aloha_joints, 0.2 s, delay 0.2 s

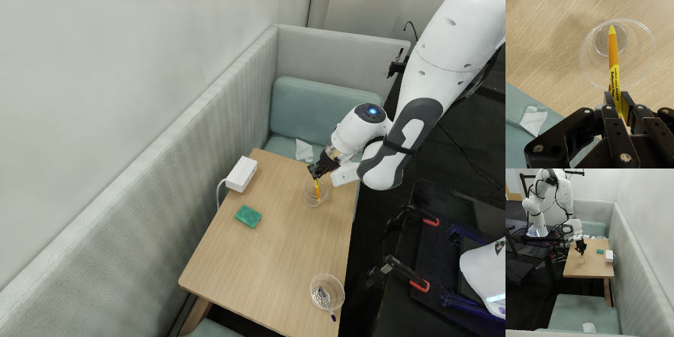R joints 2 34 -17 -142 -19 192 42, 479 -126 123, 20 -14 -97, 58 82 0, 14. Camera 393 496 787, 33 -58 -75, -84 -54 5
[0.033, 0.599, -0.298, -2.479, -0.323, 3.344, 0.727, 0.16]

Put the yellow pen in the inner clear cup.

[0.039, 0.695, -0.295, -2.412, -0.310, 3.382, 0.747, 0.00]
